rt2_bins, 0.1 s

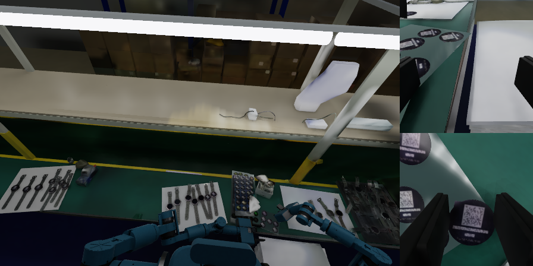R 460 -435 40, 23 18 -96, 61 -79 0, 31. L 344 -318 15, 10 -96 -27, -100 -10 -1, 72. Camera -73 59 1272, 70 5 -71, 9 -100 3

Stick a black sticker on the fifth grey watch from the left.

0 128 128 128 127 130 128 171 128 128 128 128 128 128 0
